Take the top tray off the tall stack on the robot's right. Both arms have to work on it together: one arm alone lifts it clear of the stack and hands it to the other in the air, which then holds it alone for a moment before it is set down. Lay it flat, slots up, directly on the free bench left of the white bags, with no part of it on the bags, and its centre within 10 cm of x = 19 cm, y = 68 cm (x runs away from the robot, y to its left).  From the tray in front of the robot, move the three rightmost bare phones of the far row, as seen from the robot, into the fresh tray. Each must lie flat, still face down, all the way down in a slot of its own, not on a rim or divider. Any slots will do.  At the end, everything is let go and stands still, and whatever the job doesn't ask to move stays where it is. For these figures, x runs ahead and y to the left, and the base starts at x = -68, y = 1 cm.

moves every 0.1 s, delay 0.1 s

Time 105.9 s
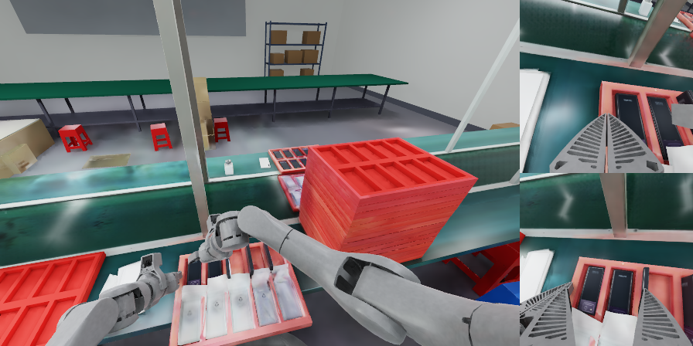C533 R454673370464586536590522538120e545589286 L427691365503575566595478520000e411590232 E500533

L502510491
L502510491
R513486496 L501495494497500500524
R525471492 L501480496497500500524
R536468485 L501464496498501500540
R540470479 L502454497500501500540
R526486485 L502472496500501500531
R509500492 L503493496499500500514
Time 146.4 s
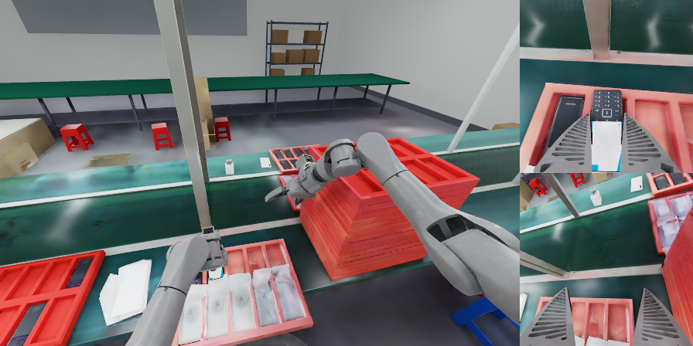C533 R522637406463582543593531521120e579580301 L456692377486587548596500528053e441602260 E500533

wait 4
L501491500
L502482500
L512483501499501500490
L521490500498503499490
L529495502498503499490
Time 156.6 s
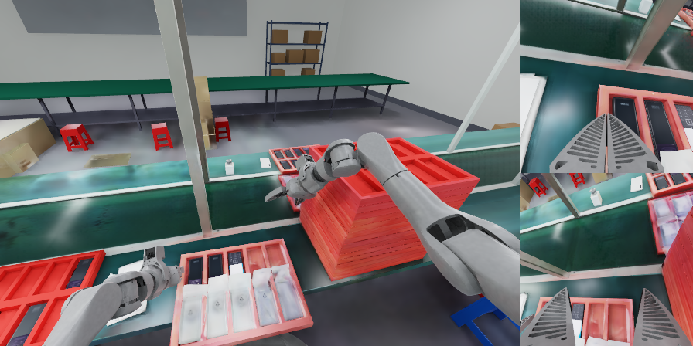C533 R522637406463582543593531521120e579580301 L427690367504577563596479520000e413594235 E500533

hold
hold
hold
hold
L499504497
L499507494
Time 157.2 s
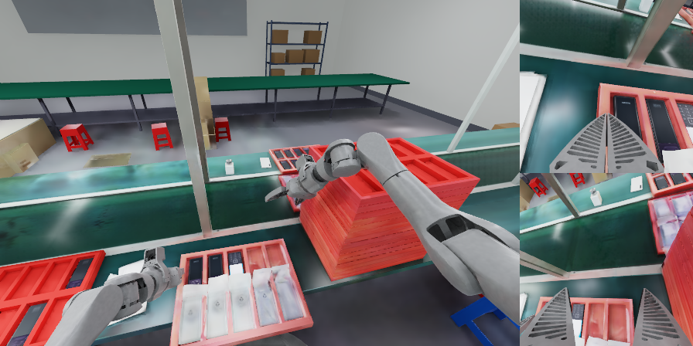C533 R522637406463582543593531521120e579580301 L427691367504577564596479520000e413594235 E500533

L499509492
L500507493
L500507493
L500507494
L500508492
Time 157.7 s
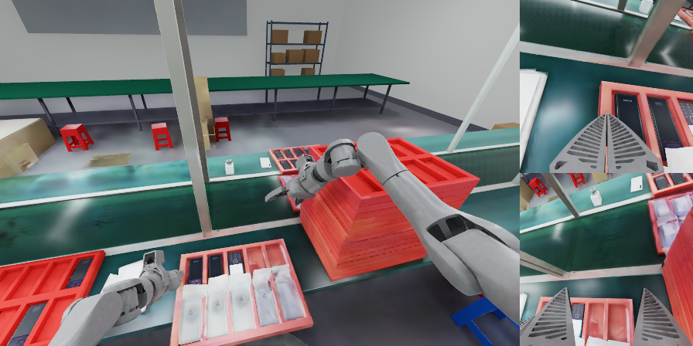C533 R522637406463582543593531521120e579580301 L427692366504576565596478519000e413594233 E500533

L500509491
L500510490
L500512489
L500512489
L500511489
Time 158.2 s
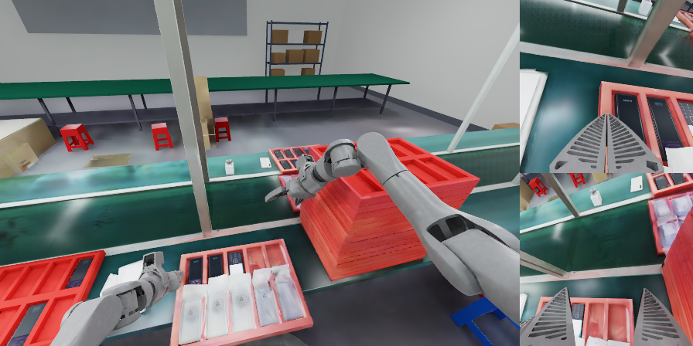C533 R522637406463582543593531521120e578580301 L427692366504575566596478519000e413594232 E500533

L500511489
L500511489
L500511489
L500511489
L500511489
L500511489
L500511489
R493509497500500499500e495503499 L500511489
R474533486498498496500e481511494 L500511489
R449561470496496492500e463520487 L500511489
R425574454496494491500e447524479 L500511489
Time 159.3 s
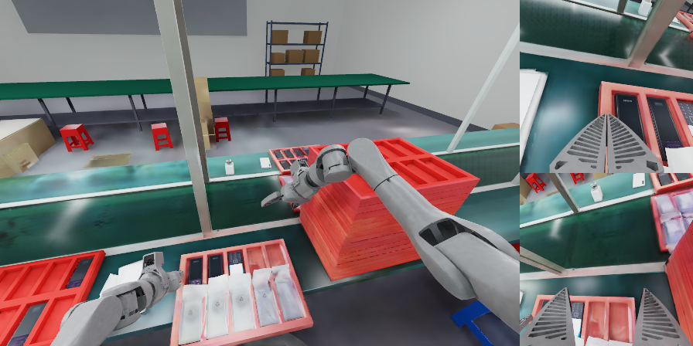C533 R514647402467585540594526523120e572582299 L428691366504575566595478520000e415592232 E500533

R409571443497492491500e439524472 L500511489
R401558437500491492500e438519467 L500511489
R405538441502491494500e443513466 L500511489
R421520452503493496500e454507471 L500511489
R449509469503495498500e470503481 L500511489
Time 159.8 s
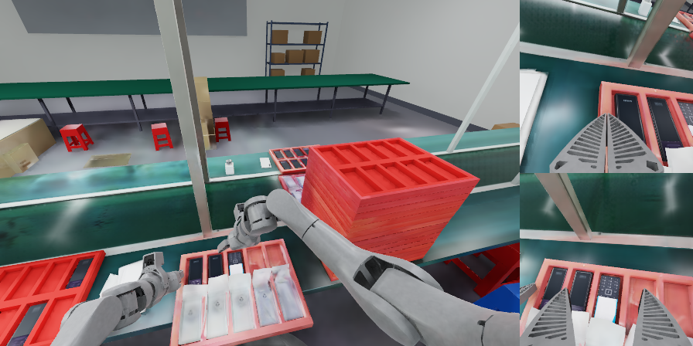C533 R472672376474589538592511537120e549590287 L428691366504575566595478520000e415592232 E500533

R478503486e487501491 L500511489
R495502496 L500511489
L500511489
L500511489
L500511489
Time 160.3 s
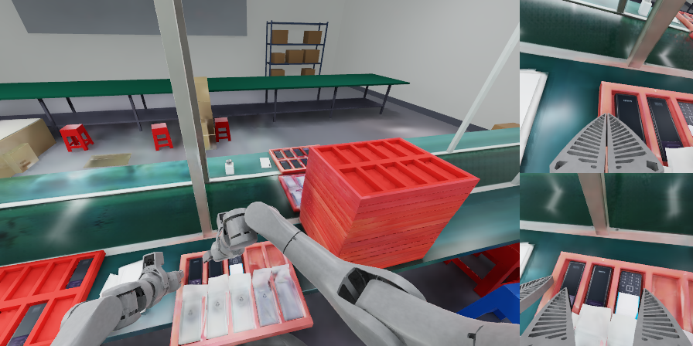C533 R467673372474589538592510539120e543591283 L428691366504575566595478520000e415592232 E500533

L500511489
L500511489
L500511489
L500511489
R500512500499501500500e499500501 L500511489
R503538500e500500501 L500511489
R510557503500500498500e501500502 L500511489
R515548505e501499503 L500511489
R512521507e501499503 L500511489
R505504505 L500511489
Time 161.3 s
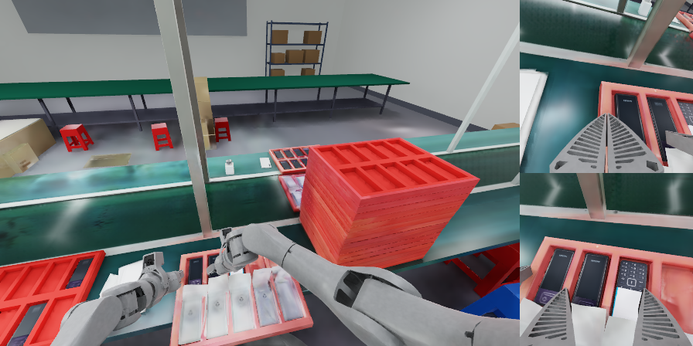C533 R469691372475589538592509539120e543591283 L428691366504575566595478520000e415592232 E500533

R502500503 L500511489
R502500502 L500511489
R501500502 L500511489
L500511489
L500511489
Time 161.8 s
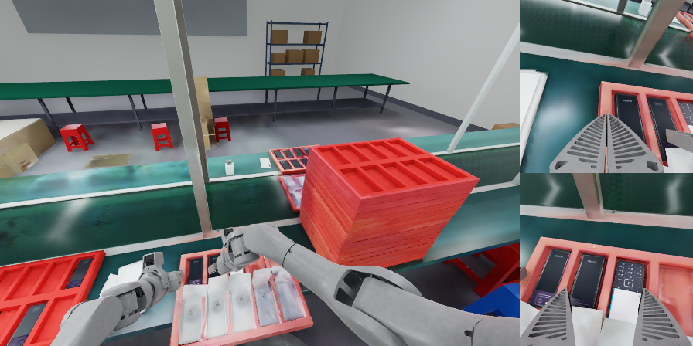C533 R470691373475589538592509538120e543590283 L428691366504575566595478520000e415592232 E500533

L500511489
L500511489
R502501501 L500511489
R504501502 L500511489
R505502502 L500511489
R505502502 L500511489
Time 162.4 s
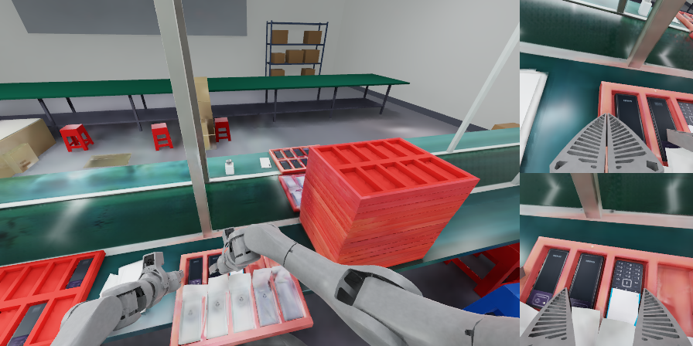C533 R471692373475589538592509538120e544591283 L428691366504575566595478520000e415592232 E500533

R503502501 L500511489
R503504501 L500511489
R502505501 L500511489
R502506501 L500511489
R502506500 L500511489
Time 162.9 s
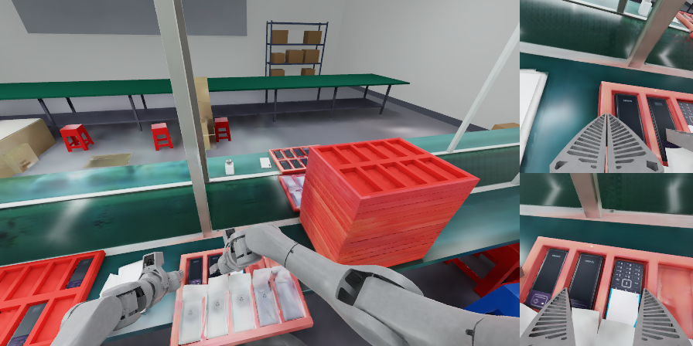C533 R471692373475589538592510538120e544591283 L428691366504575566595478520000e415592232 E500533

R502505500 L500511489
R499504499 L500511489
R497503499 L500511489
R495502498500500501500 L500511489
R493501498 L500511489
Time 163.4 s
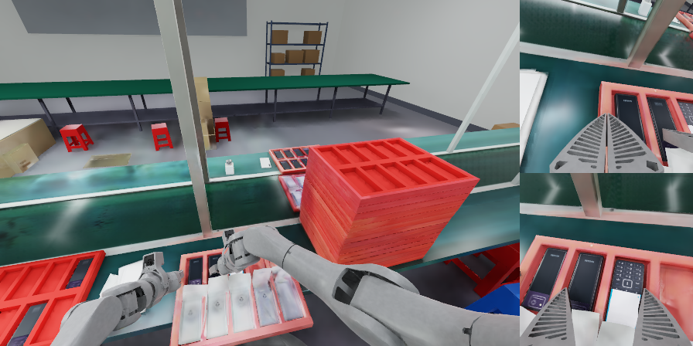C533 R470694374475589539592509538120e543590283 L428691366504575566595478520000e415592232 E500533

R496501498 L500511489
R498501497 L500511489
R501500498 L500511489
R503501498 L500511489
R504502498 L500511489
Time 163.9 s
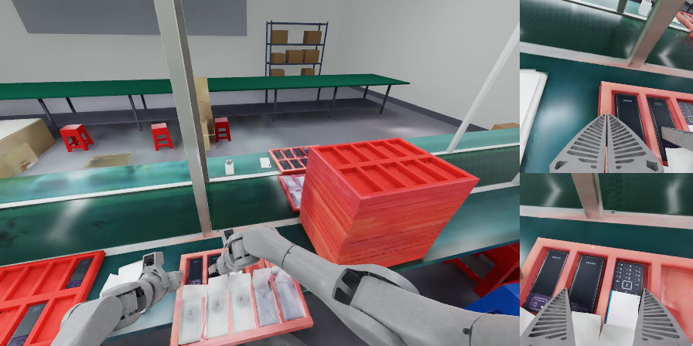C533 R470693374474588539592509538120e543590283 L428691366504575566595478520000e415592232 E500533

R502504496 L500511489
R501505496 L500511489
R500506496 L500511489
R499505497 L500511489
R500505497 L500511489
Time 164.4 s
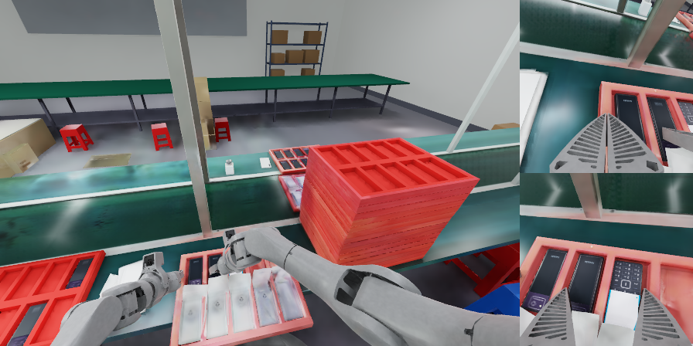C533 R470694374474588539592510539120e544590283 L428691366504575566595478520000e415592232 E500533

R501503498 L500511489
R501502499 L500511489
L500511489
L500511490
L500511489
L500511489
L500511489
L500511489
L500511489
R500502500 L500511489
R500502500 L500511489
R500502500 L500511490
R500502499 L500511490
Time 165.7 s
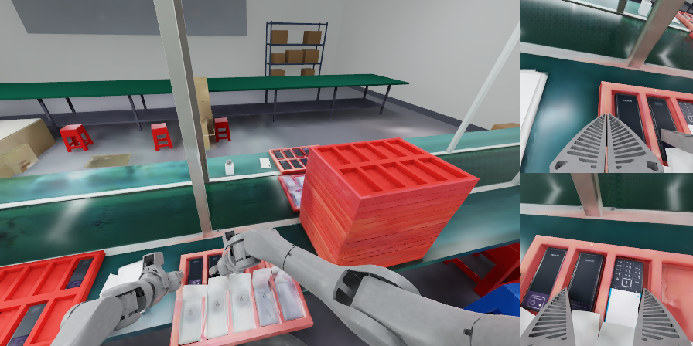C533 R470695373474588539592510538120e543590283 L428691366504575566595478520000e415592232 E500533

R500502499 L500511490
L500511490
L500511490
L500511490
L500511490
L500511490
R498501499 L500511490
R495500499 L500511490
R494500498 L500511490
R492500498 L500511490
R490500497 L501511490
R489499497 L501510490
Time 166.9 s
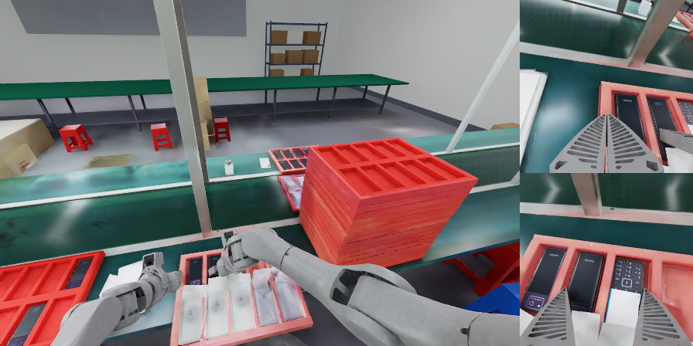C533 R470695374476589539592509538121e542590283 L428691366504575566596478520000e415592232 E500533

R490499497 L501510490
R491499497 L500511490
R491495497499500505500 L500511490
R491491497498500508500 L501510490
R491488497497500511500 L501510490
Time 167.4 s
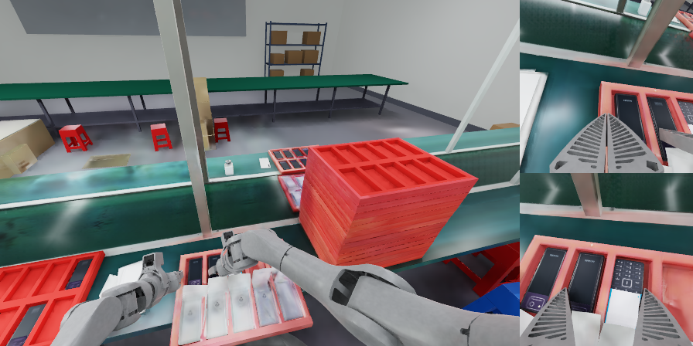C533 R469695374474588539592510538121e542590283 L428691366503575566596478520000e415592232 E500533

R492487497497499513500 L501511490
R492489496497499511500 L501511490
R492490495498499507500 L501511490
R490491495499499504500 L501511490
R490492495499500503500 L501510490
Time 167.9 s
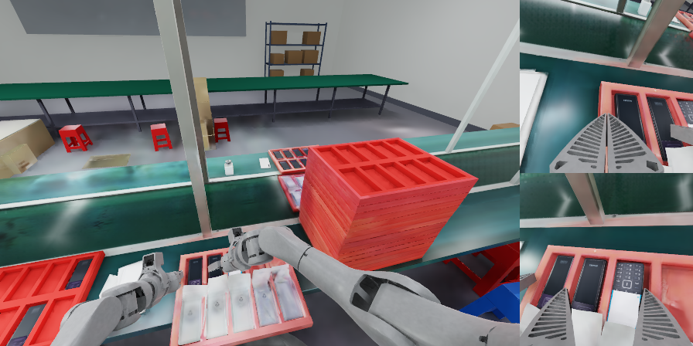C533 R469690374463585537590522538121e550593282 L428691366503575566596478520000e415592232 E500533

R489493495498500503500 L500510490
R489493494498499502500 L500511490
R488492494 L501511490
R488492494498499502500 L501511490
R487492494498499503500 L501511490
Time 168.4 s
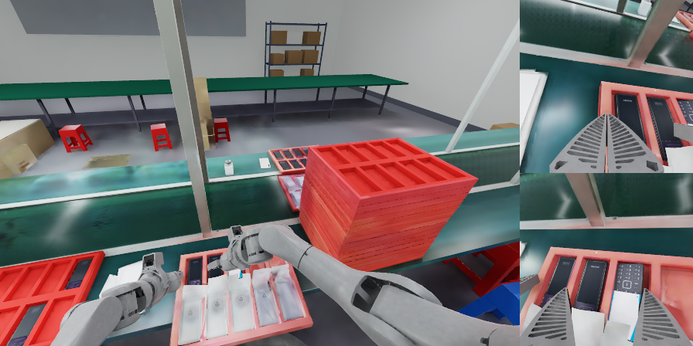C533 R469688374464585538590522537121e550593282 L428691366503575566596478520000e415592232 E500533

R487491493499499503500 L501510490
R486491494499499503500 L501511490
R486492494498499503500 L501511490
R486492493498499503500 L501511490
R485491493498499503500 L501511490
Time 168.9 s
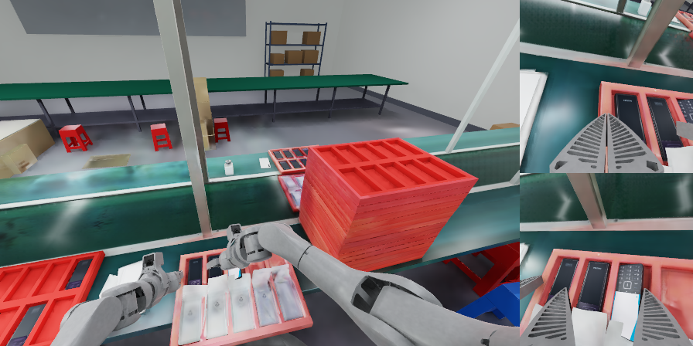C533 R468686374464585538590522537121e550593281 L428691366503575566596478520000e415592232 E500533

R485491493498499503500 L501511490
R485492493498499503500 L501510490
R485492493498499503500 L501510490
R485493492498499503500 L501511490
R484493492499499503500 L501511490
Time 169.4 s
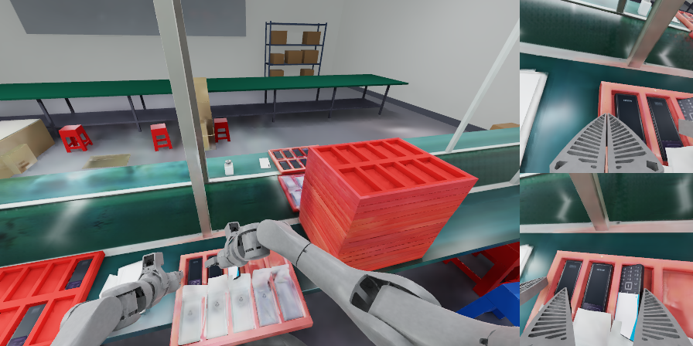C533 R467683373463585538590522537121e549593282 L428691366503575566596478520000e415592232 E500533

R484493492498499503500 L501510490
R485494492498499503500 L501510491
R487495493 L501511491
R488496493 L501511490
R490497493 L501511490
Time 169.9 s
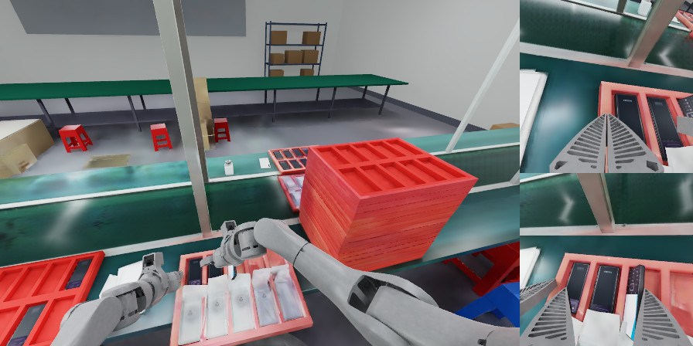C533 R463681372462584537589524538121e548593281 L428691366503575566596478520000e415592232 E500533

R493499494 L501510490
R495500495 L501510490
R497501496 L501511491
R498501496 L501511490
R498501497 L501511490
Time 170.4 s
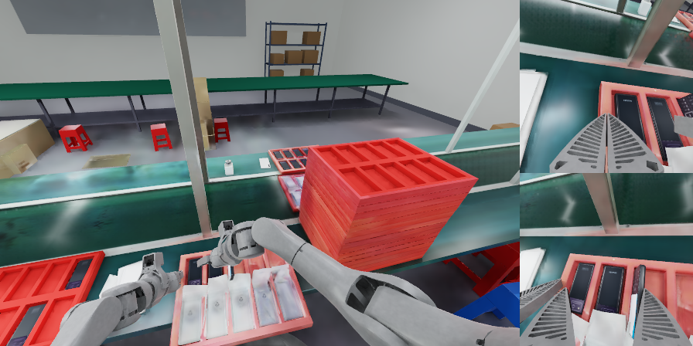C533 R461680372461584537589525538120e547593281 L428691366503575566596478520000e415592232 E500533

R498501497 L501511490
R498501497 L501511490
R499502498 L501510490
R500502498 L501510490
R498501498 L501511490
R496500498 L501511490
R495500497 L501511490
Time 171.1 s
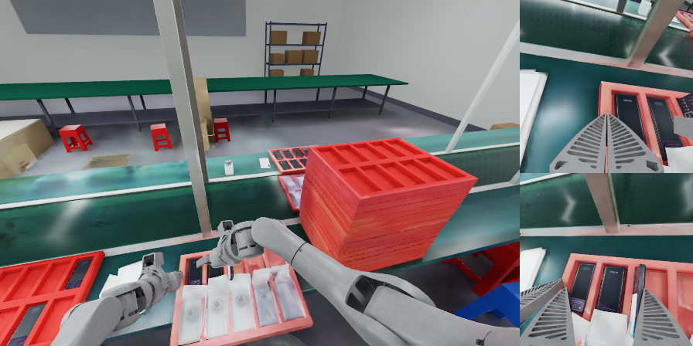C533 R460679371460584537589525538120e547593281 L428691366503575566596478520000e415592232 E500533

R496501498 L501511490
R497501499 L501511490
R497501500 L501510490
R497501500 L501511491
R497502500 L501511490
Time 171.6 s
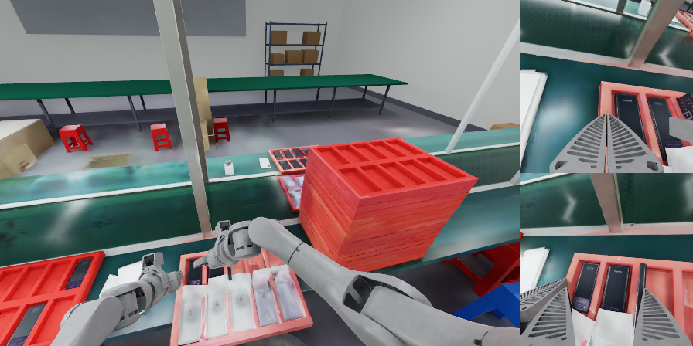C533 R458679370460584536589526538120e546592281 L428691366503575566596478520000e415592232 E500533

R496502500 L501511490
R495501500 L501511490
R494500499 L501511490
R493500499 L501511490
R493500499 L501511490
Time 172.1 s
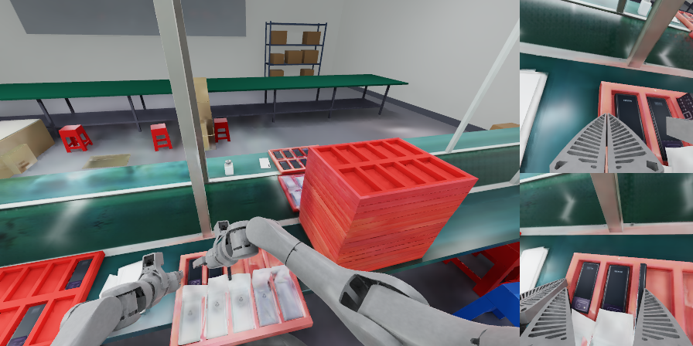C533 R458679370461585536589525538121e545592281 L428691366503575566596478520000e415592232 E500533

R492499499 L501510490
R493498499 L501510491
R493496499 L501511491
R491492501500500499500 L501511490
R490489502500500497500 L501511490
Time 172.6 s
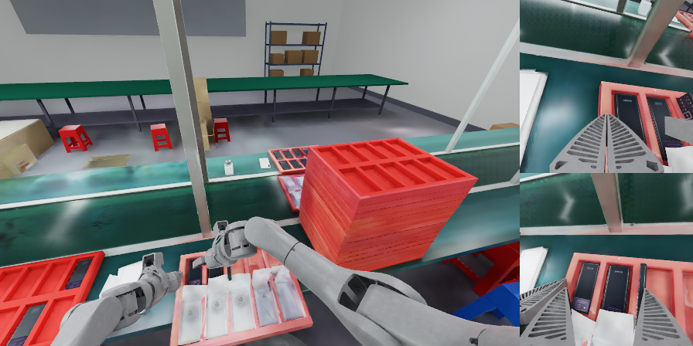C533 R456678369462585536590524537120e543591281 L428691366503575566596478520000e415592232 E500533

R495485504501500497500 L501510491
R500481504501500498500 L501510491
R501487504 L501511490
R499495502 L501511490
R500499502 L501510491
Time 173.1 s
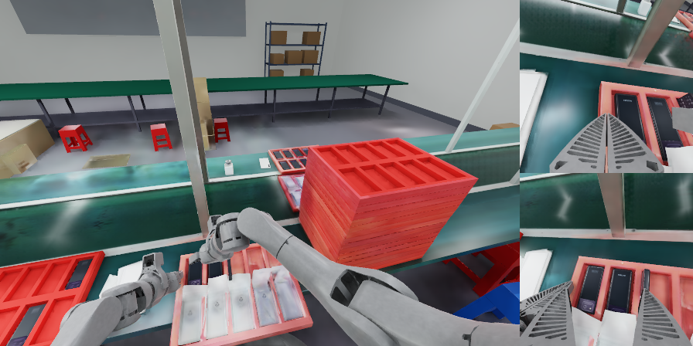C533 R455673370465586537590521538120e541590282 L428691366503575566596478520000e415592232 E500533

R500499502 L501510491
R500499502 L501511490
R500499502 L501511490
L501511491
L501510491
L501511490
L501511490
R512486496 L500495493497501500524
R524471492 L499480496497501500524
R535468486 L499465496498500500540
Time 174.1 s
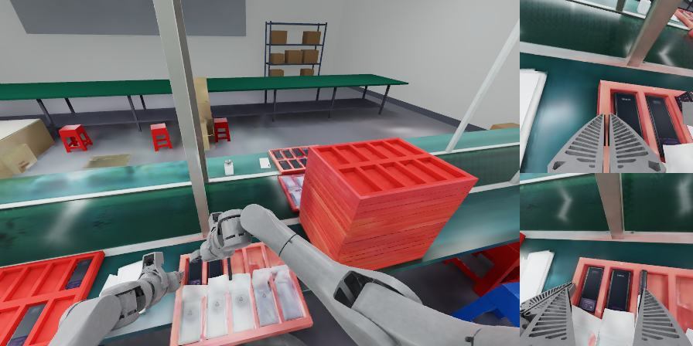C533 R458668370465586537590521537120e542591281 L428689365504576565596478520013e414592232 E500533

R539470480 L501454499500500500540
R525484485 L502472497500500500531
R508498492 L502492498500500500514
R500503497 L502501498
R500502499
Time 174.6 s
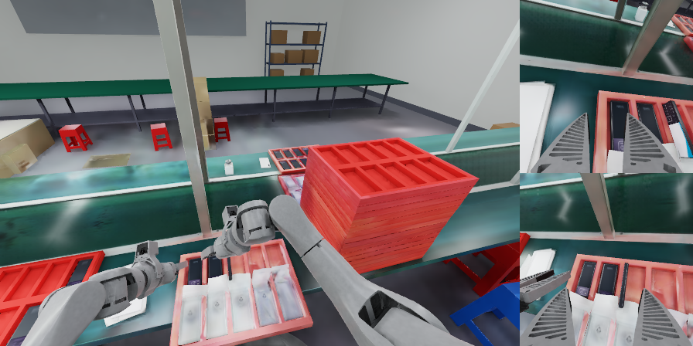C533 R469658364465586537590521538120e548595275 L428677364503576564596479520063e414591229 E500533

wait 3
R509503507501502499500e505501501
R535504527505506499500e520505501
R568501553510512499500e540508499
R598493573516515499500e556507497
R612478579521514497500e566504494
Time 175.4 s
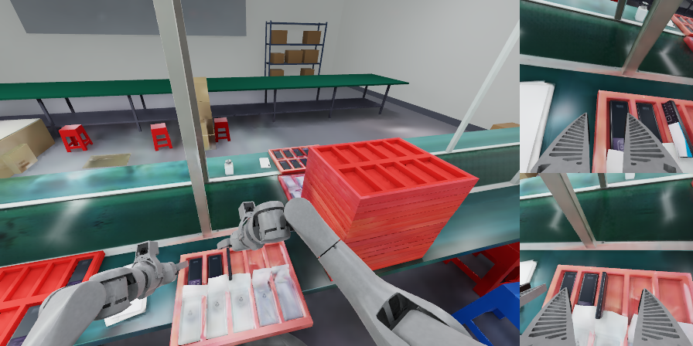C533 R486658378470582548594517530120e558597275 L428677364503577564596479520063e414591229 E500533

R612461574524510496500e569498492
R598448563524505495500e564493491
R576448545521502494500e552490492
R544464525514500495500e533492494
R518484510506500498500e514496498
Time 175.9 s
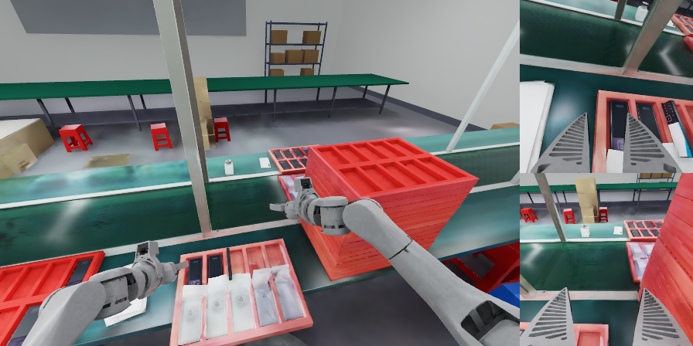C533 R530638409481560578597502522120e586596272 L428677364503577564596479520063e414591229 E500533

R505495504
R501498503
R501498502
R501498502
R500498502
hold
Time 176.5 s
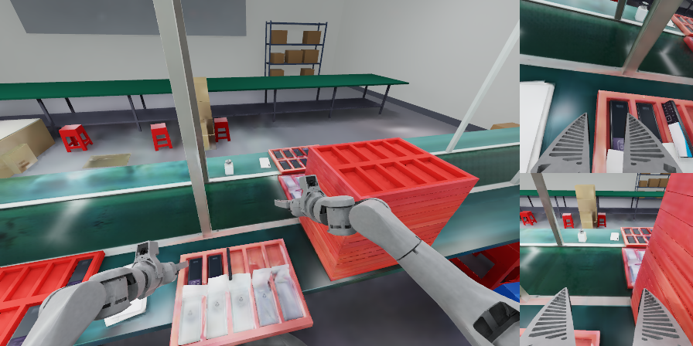C533 R533635410482557580598500522120e589595272 L428677364503577564596479520063e415592229 E500533

hold
L521504506501500499500e511508505
L573505523503499495500e540523515
L620493540507499492500e565532525
L609479541508499492500e560524523
L553482525506498495500e531510512
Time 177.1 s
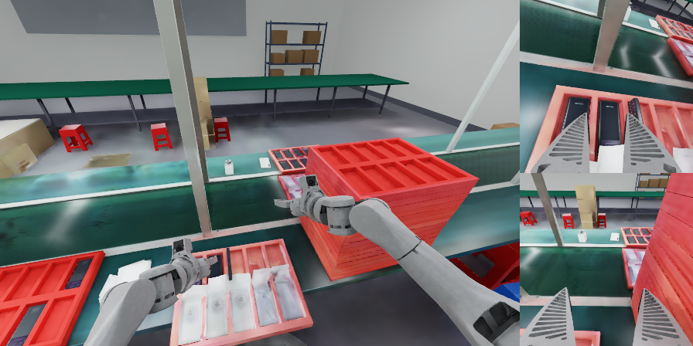C533 R533635410482557580598501522120e589595272 L464675374509572569594470518063e429599234 E500533

L510493510502498499500
L498500503
L500501502
hold
hold
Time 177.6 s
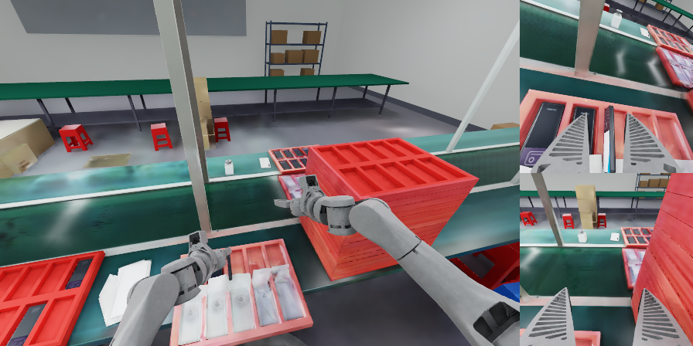C533 R533635410481557580598501522120e589595272 L466673377509571570593469520063e435601237 E500533

hold
hold
hold
L503510501e500500502
L509532503e503501507
L514547503e506502511
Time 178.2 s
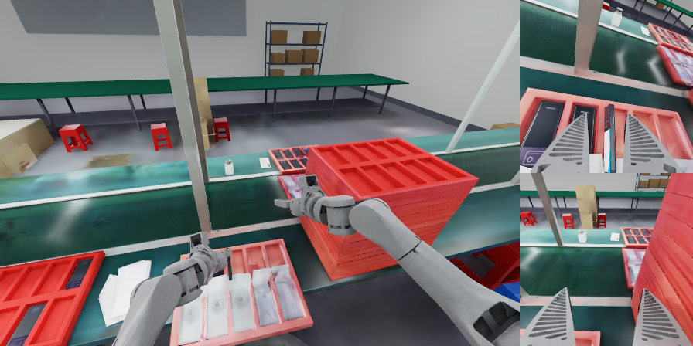C533 R533635410482557580598501522120e589595272 L467677377508571570593470520063e435601238 E500533

L511540501e506502510
L505518501e503501505
L501504502
L501500502
hold
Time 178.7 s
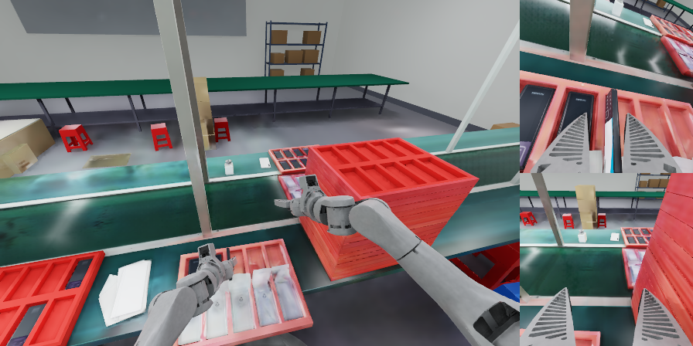C533 R533635410482557580598501522120e589595272 L471689377508571570593470520063e437602241 E500533

hold
L500499501501500499460
L500500501500500499460
L499501500500500500460
L498502499500500501481
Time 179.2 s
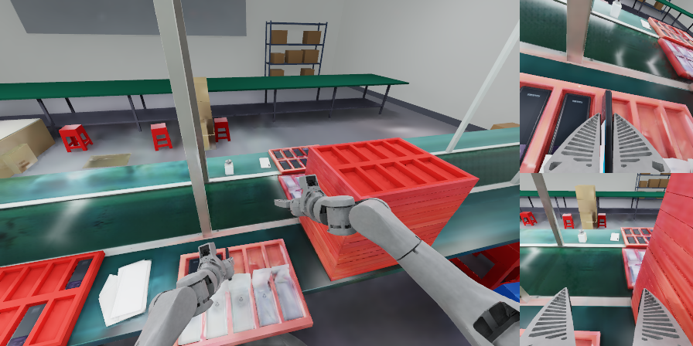C533 R533635410482557580598501522120e589595272 L472688378510570571593468519018e437602241 E500533

L497502498499500501485
L497502499499500500488
L498502499499500500488
L498502499500500500488
L499502499
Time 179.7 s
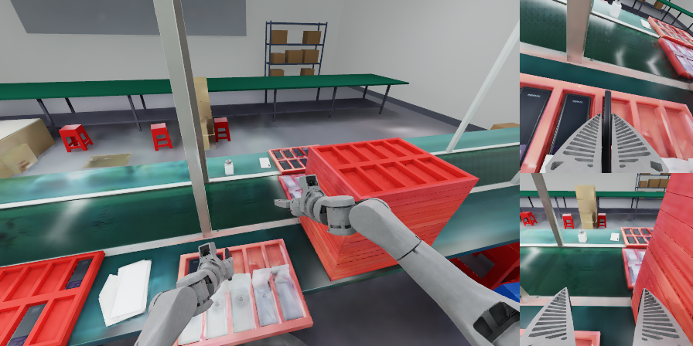C533 R533635410482557580598501522120e589595272 L472688378509570571593469519014e437602241 E500533

L499502499
L499502499
L499502499
L499501499
L499501499
L499502499
L499501500
L496486499
L493470498
L486460496501499502490
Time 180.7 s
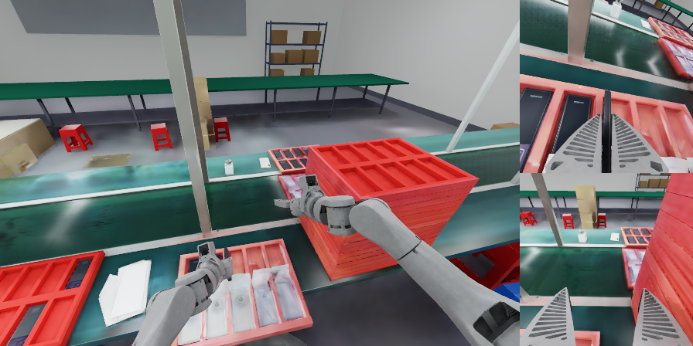C533 R533635410482557580598501522120e589595272 L470685377509570570593469519014e436601239 E500533

L482459492502499504490
L475459488503499506490
L469459485503499507490
L467459483503499508490
L468459483504500508490
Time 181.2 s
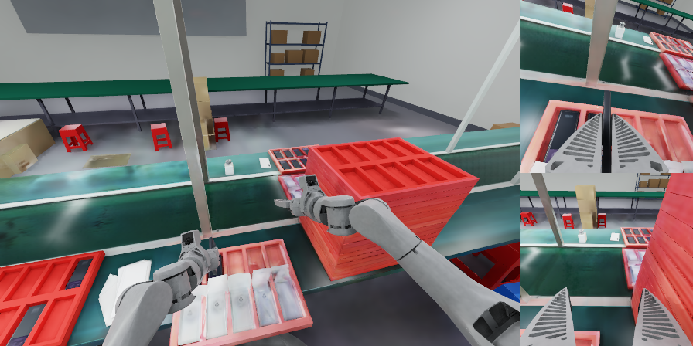C533 R533635410482557580598501522120e589595272 L457664373500568574595478521014e433599230 E500533

L482476489503500504490
L495493495
hold
L502498501
L502498501
